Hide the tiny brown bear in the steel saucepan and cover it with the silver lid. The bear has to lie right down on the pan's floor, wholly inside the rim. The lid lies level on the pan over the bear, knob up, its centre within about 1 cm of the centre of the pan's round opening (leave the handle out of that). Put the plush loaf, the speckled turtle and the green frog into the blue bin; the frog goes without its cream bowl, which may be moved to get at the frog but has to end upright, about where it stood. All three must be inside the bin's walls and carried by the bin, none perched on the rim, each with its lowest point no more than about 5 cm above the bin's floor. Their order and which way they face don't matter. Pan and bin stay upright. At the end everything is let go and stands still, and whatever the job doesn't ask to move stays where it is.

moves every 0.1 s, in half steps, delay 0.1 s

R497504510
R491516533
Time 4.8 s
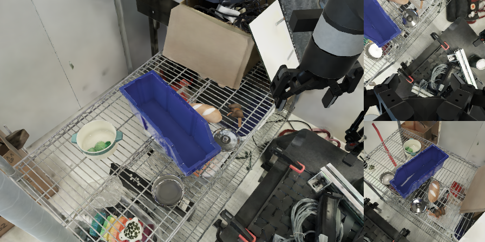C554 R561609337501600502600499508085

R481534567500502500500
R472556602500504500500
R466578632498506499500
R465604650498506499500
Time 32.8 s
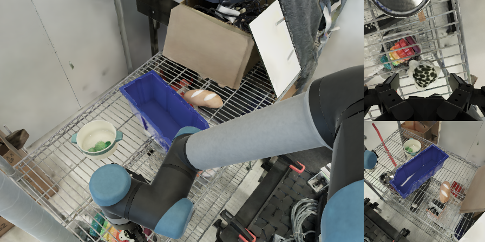C554 R469697302500600499557499418082

R501494502502530501500
R501492502500518500500
R499492502499508502500
R499494502
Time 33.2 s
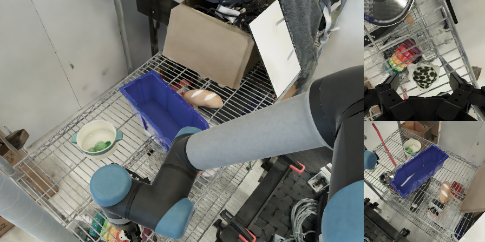C554 R470697303501600500543499409082

R498494501
R499494502
R500494500
R500496500
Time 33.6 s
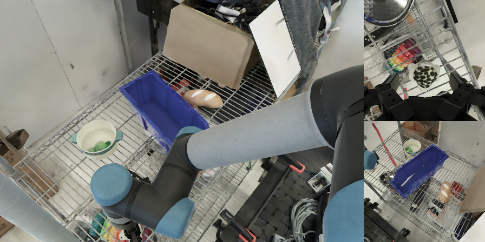C554 R470697303500600500542500409082

hold
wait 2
R500510500
R500522500
R500534500
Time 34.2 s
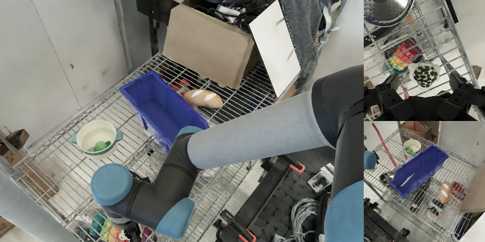C554 R470697303500600500542500409082

R502532501
R502528499
R502526499
R502522499
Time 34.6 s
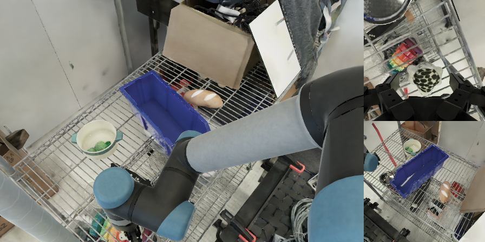C554 R469701303499600500542501409082

R504518499
R502512499499500498460
R502510499499500498460
R502508499499500498460
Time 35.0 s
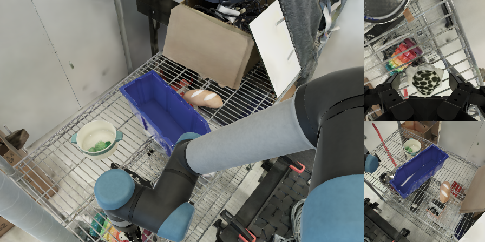C554 R469702303499600500542500409071

R504508499501500498466
R502508499501500498481
R502506501500500500482
R502504499500500500482
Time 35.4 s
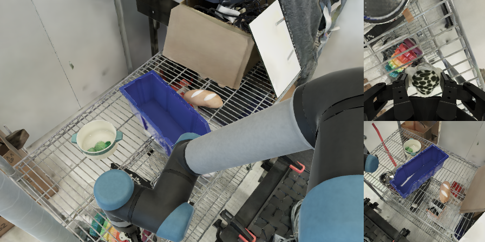C554 R469703303500600500542500409048

R502504499
R502504499
R502504499
R502490499
R502478499
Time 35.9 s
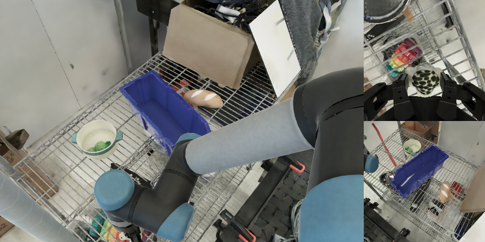C554 R469703303499600500542501409048

R507450529499486498490
R506432560500472500490
R507420589500462500490
R506422593499464502490
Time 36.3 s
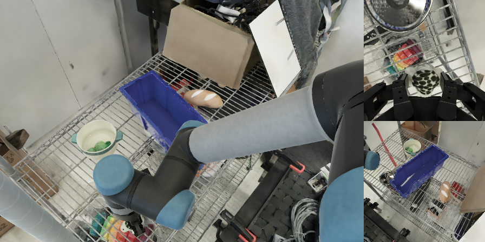C554 R471695309501600500551499414048

R508424598500478500490
R508422598502490501490
R508422598
R506420597
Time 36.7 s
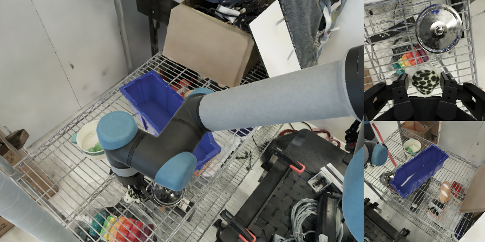C554 R473680328501600500562499422048

R508422598
R508422598
R505448564
R500472529
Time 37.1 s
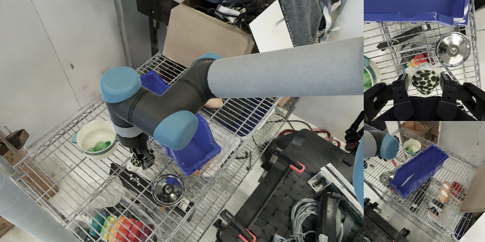C554 R474670343501600500562499422048

R499492504
R499492502
R499494502
hold
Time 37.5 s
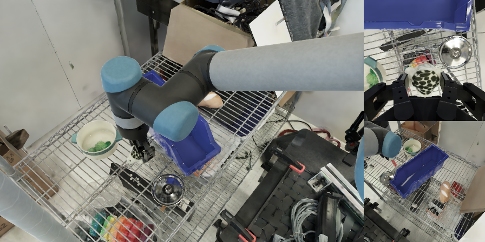C554 R474667345500600500562500422048

hold
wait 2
R497498532
R495494615
R501492714
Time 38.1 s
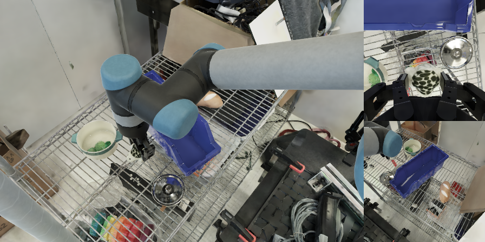C554 R474666351500600501562500422048

R523494778
R544498771
R543502697
R526508594
